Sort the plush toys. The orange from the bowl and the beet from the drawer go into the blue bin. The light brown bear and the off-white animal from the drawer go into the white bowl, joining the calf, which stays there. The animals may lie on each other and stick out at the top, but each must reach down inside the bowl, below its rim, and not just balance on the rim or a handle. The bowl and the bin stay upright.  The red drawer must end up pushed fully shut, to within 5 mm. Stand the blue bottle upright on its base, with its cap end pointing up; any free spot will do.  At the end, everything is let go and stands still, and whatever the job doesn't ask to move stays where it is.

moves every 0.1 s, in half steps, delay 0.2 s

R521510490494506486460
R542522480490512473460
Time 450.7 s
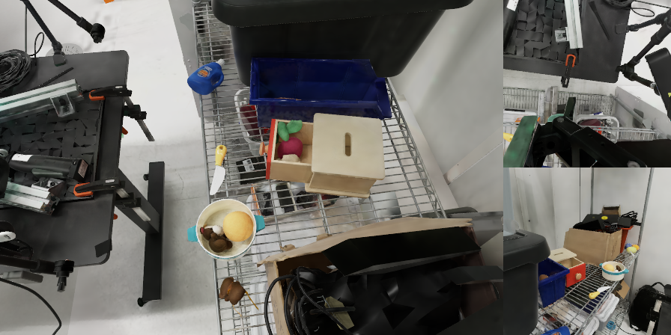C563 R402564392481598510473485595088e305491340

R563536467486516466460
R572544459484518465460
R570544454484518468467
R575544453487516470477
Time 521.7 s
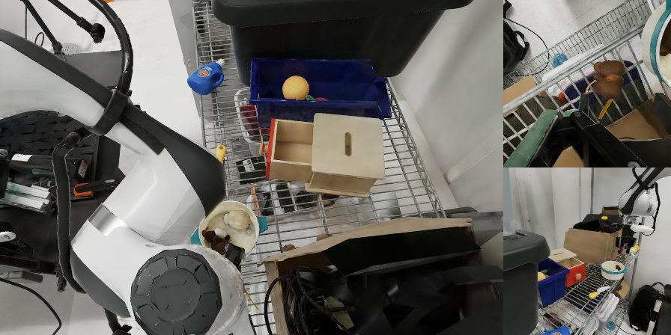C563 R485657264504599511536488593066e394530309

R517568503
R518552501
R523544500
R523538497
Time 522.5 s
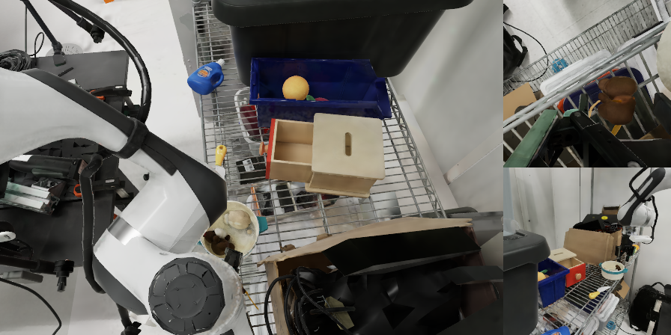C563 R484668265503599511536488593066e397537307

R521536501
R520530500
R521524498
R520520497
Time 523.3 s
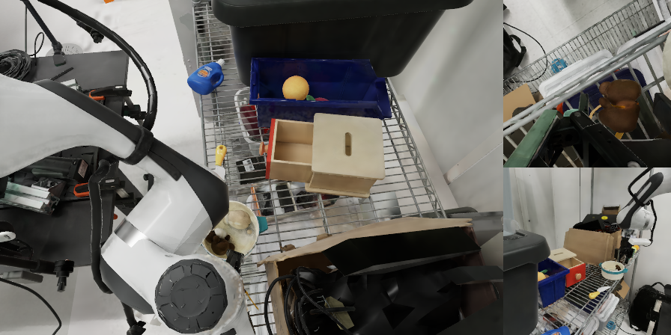C563 R485672265503599511536488593066e398540307

R511512500
R507508499
hold
R500498497
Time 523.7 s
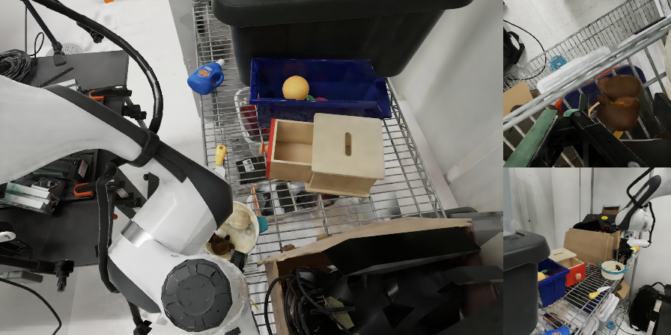C563 R487674266504599511536488593066e399541307

R497496497
R496496499
R494496500
R494496500
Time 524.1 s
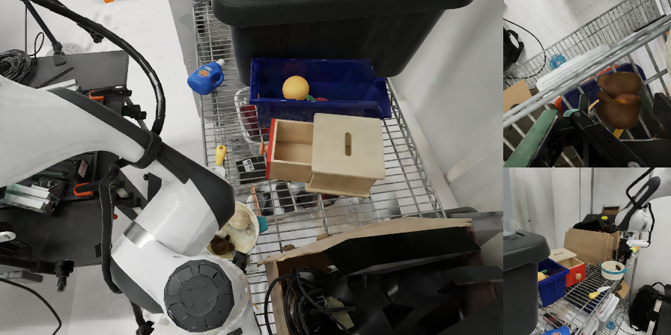C563 R488674265505599511536488593066e399542307

R494496500
R496496501
R496496501
R496496504
R496496504
R496496504
R496496501
R496496501
R496498501
R494498503
R494498503
R494500503
R494500503
R496500501
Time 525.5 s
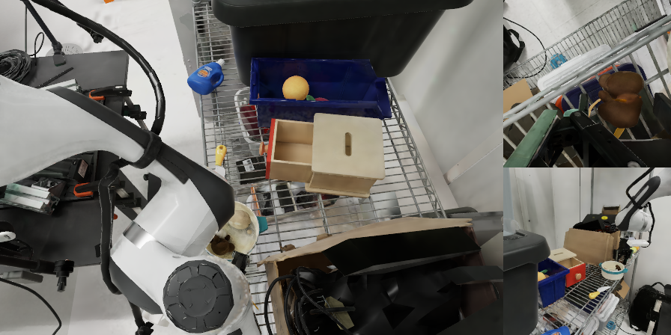C563 R488674265505599511535488593066e399542307

hold
hold
hold
hold
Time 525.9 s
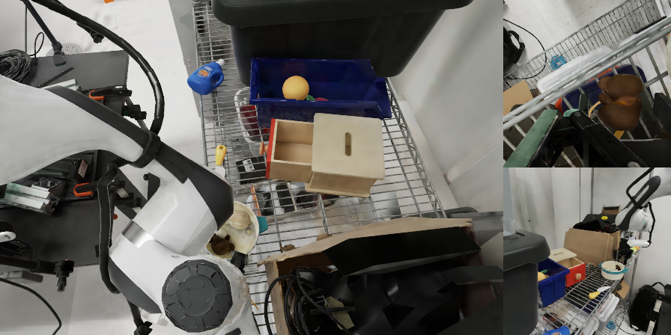C563 R487674265504599511535488593066e399542307

R500500500500500500460
R500500500500500500460
R500500500500500500460
R500500500500500500460
R500500500500500500460
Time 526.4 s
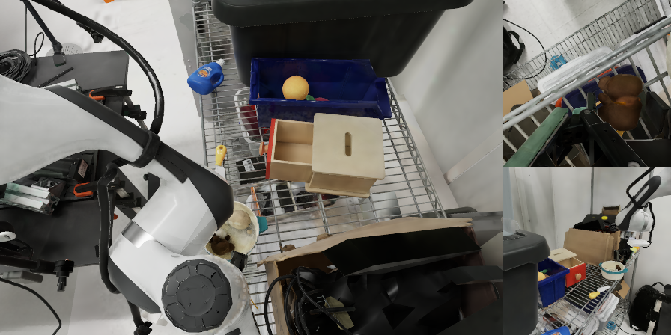C563 R487674265504599511535488593043e399542307

R500500500500500500467
R500500500500500500468
R500500500500500500468
hold
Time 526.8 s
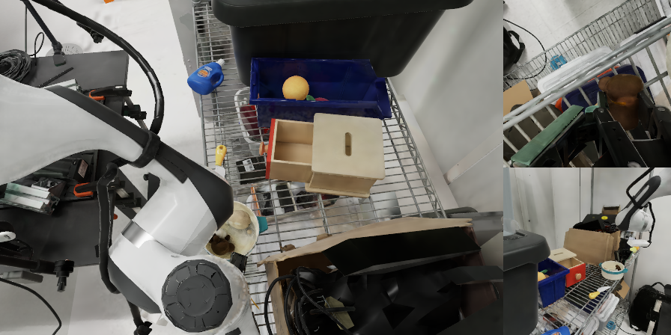C563 R487674265504599511535488593033e399541307

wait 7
R500460500500502497490
R499418499499506496490
R497390523496516490490
R496376550494524486490
R495394574491526486490
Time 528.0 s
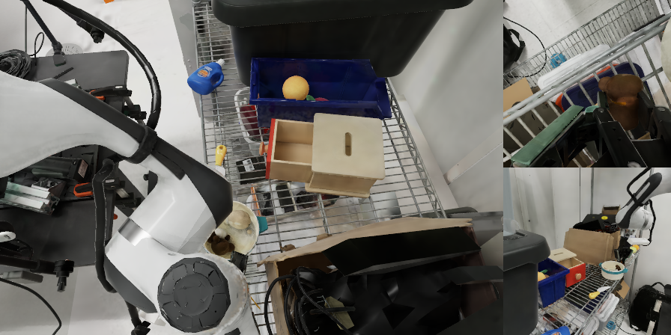C563 R488667265507599510536488592033e397536309

R493420592490522490490
R495444593490518493490
R502472592489512494490
R512490588489508494490
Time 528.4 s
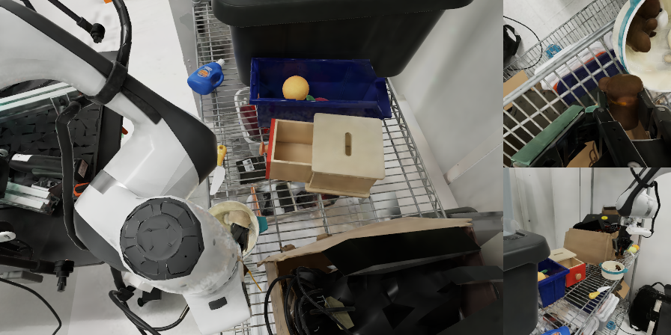C563 R489652277513599507543488589033e393523316

R516502578490504496490
R516532555489500497490
R513550530490498499490
R513552507490498499490
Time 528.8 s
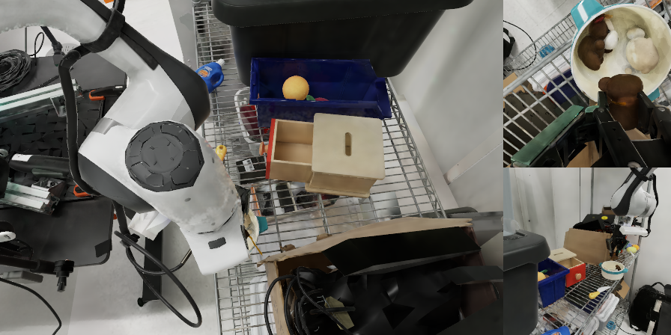C563 R490652291514599504543490589032e393519323

R514558491490500499490
R518558484492502497490
R520554486493502496490
R524542487494502497490
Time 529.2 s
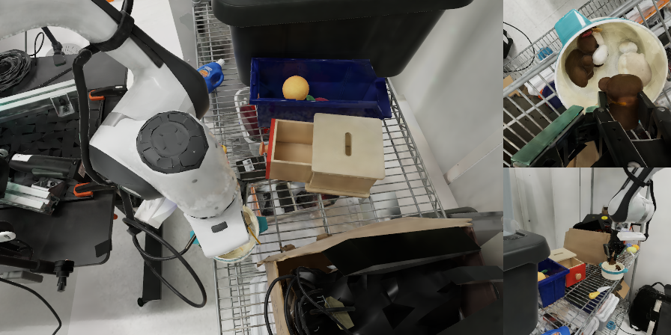C563 R488658293513599503542492590032e394520325

R527536490494502497490
R530530490494502497490
R532530490494502494490
R534532489494502494490
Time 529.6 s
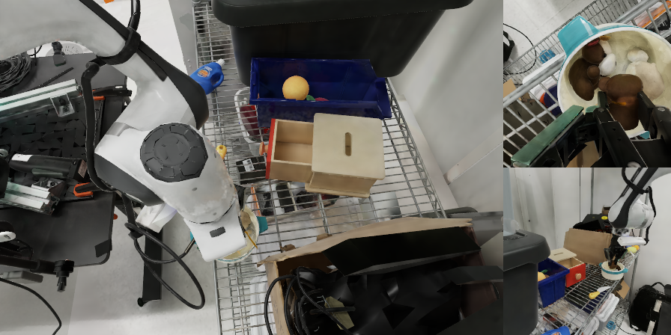C563 R487662293512599503542492590032e396523324

R534534489496502496490
R532536490496502496490
R534530491496502496490
R534524491496502496490
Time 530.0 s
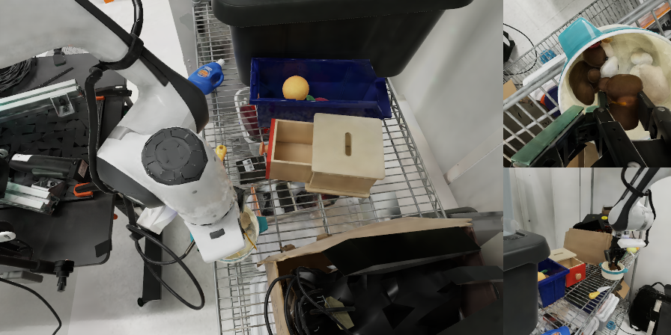C563 R487665293512599502542493590032e397524324

R534520491496502496490
R534518491496502496490
R532518493496502496490
R532518493496502496490
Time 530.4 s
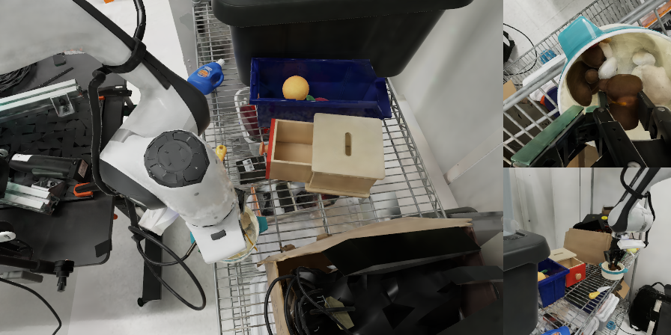C563 R487665293512599502542493590032e398525324

R528518494
R521512496
R514506497
R507498499
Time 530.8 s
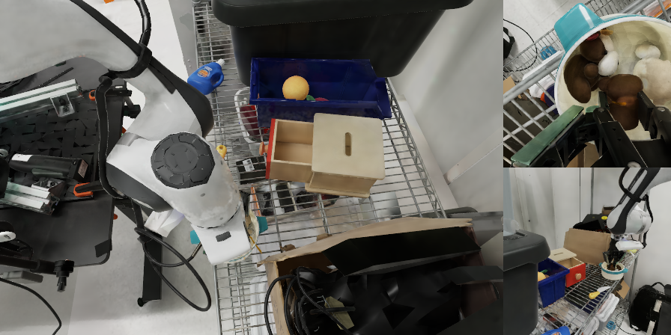C563 R490668292514599500543494590032e399527324

R503494500
R499492501
R494494503
R493496501
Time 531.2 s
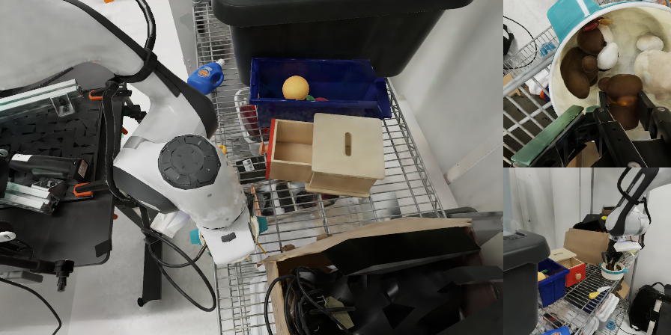C563 R492668291515599500543494590032e400529323

R493496501
R493496501
R493496501
R493496501
R493496501
R493496501
R493496501
R493496501
R493496501
R493498501
R496498501
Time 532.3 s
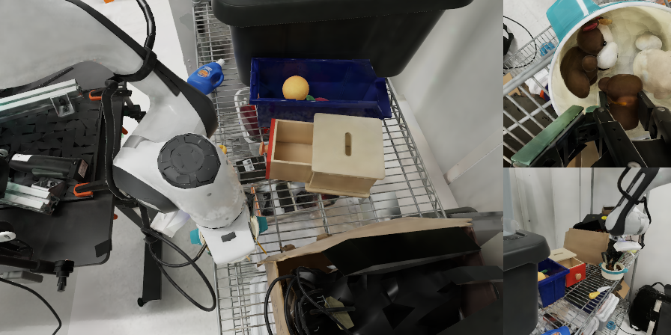C563 R492668292515599500543494590032e400529323

hold
hold
hold
hold
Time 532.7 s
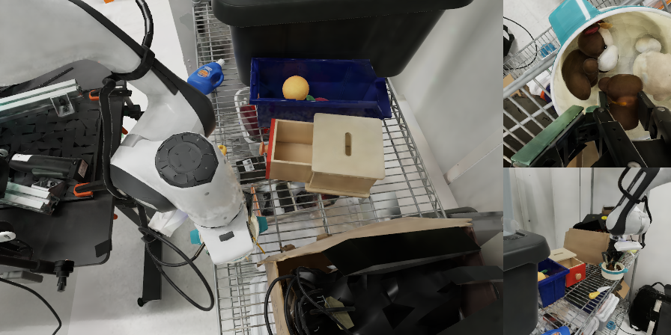C563 R491668292514599500543494590032e399528323

R500502500500500500520
R500502500500500500520
R500502500500500500520
R501502499500500500512
hold
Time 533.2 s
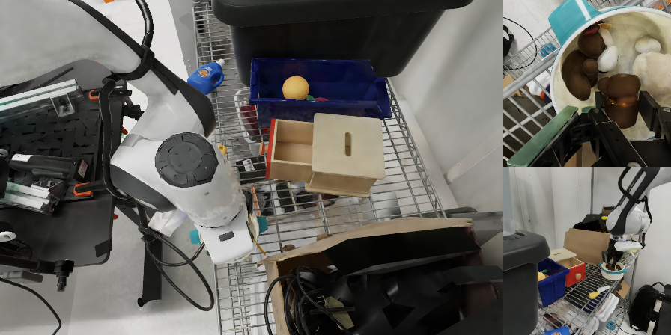C563 R491668292514599500543494590049e399528323

hold
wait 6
R501456501
R501410501
R503398528499492493500
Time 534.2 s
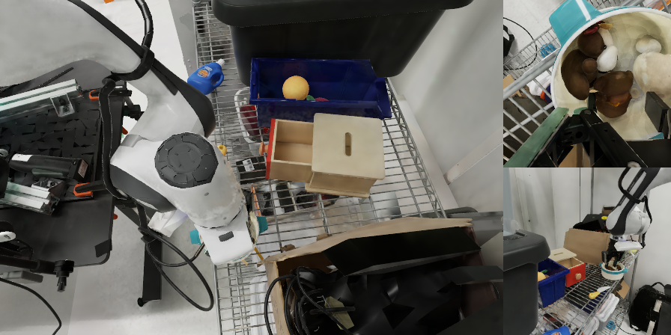C563 R491667292514599500543494590053e398526324

R502402555499486487500
R493428569497482486500
R489460585497482486500
R491482589494484486500
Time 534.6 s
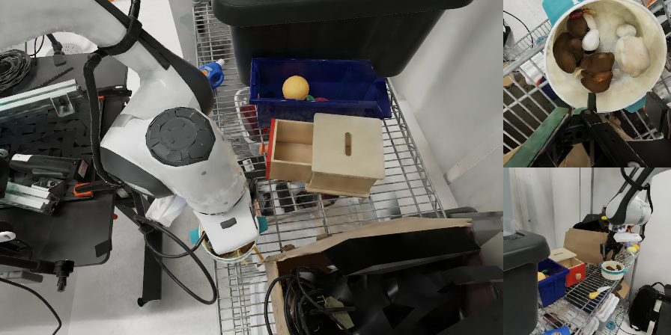C563 R494654297519598501539491592053e395520326

R493494595494484486500
R495496568494488489500
R498496568494490489500
R502494569494490489500
